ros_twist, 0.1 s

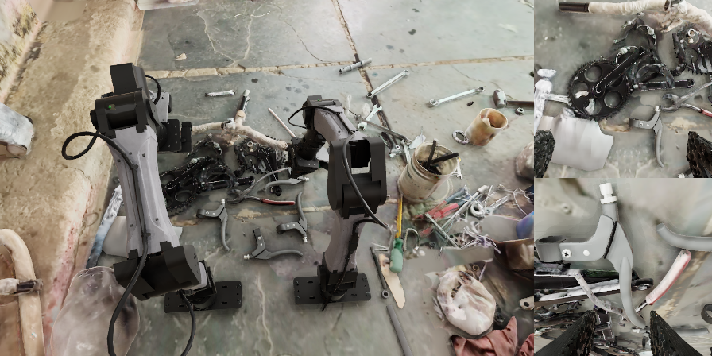R 334 -95 96, -4 32 -95, -100 -9 1, 41. L 279 221 313, 47 2 -88, 2 -100 -1, 94. Camera -179 18 880, 53 -4 -85, -6 -100 1

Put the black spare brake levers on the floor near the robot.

right_twist: {linear: {x: 0.001, y: 0.019, z: -0.043}, angular: {x: -0.23, y: 0.06, z: 0.08}}
right_gripper: {position: 0.043}
left_twist: {linear: {x: 0.000, y: 0.000, z: 0.000}, angular: {x: 0.00, y: 0.00, z: 0.00}}
left_gripper: {position: 0.094}
